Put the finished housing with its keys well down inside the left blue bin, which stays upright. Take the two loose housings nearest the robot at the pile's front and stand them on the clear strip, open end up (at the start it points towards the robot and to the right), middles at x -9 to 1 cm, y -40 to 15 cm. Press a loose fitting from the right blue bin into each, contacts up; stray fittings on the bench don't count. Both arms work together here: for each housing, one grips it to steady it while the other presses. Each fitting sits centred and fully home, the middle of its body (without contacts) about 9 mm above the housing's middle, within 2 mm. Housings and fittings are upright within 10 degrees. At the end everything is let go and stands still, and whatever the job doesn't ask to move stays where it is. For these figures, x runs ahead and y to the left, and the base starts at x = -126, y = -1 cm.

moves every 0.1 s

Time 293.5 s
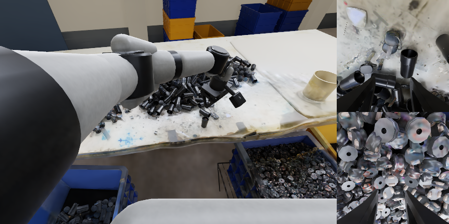C545 R623667281500600499417500556034e614536260 L540614374492599509425500434044e481537308

L502499499
hold
hold
R499505499 L496504493500501500489
R499509499 L493507487500502500489
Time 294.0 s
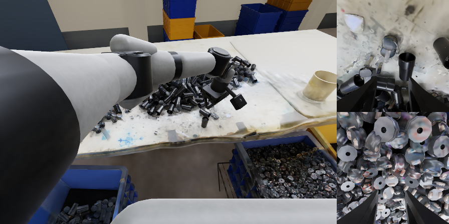C545 R623668281500600499417500556034e614537261 L541615371492599509423499437037e480537308

R499514499 L489513487500501500494
R499515499 L485517493
R499513499 L489519497
R499511499 L496518498
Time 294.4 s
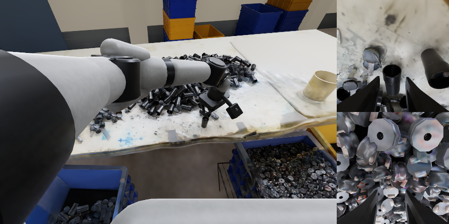C545 R623674281500600499417500556034e613541263 L537621367491599509422499437033e475539308

R500508500 L498514501
R500506500 L498511502
R500503500 L501505501
L501502501
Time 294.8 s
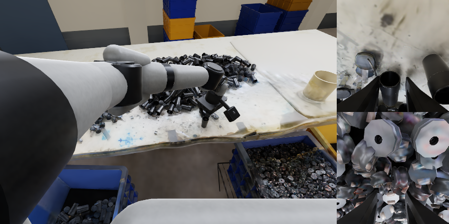C545 R622676281499600499417500556034e613543264 L537625367491599509423499436033e476541308

hold
hold
hold
R500500500500500499467 L500501501500500499467
R500500500500500500467 L500500500500500499467
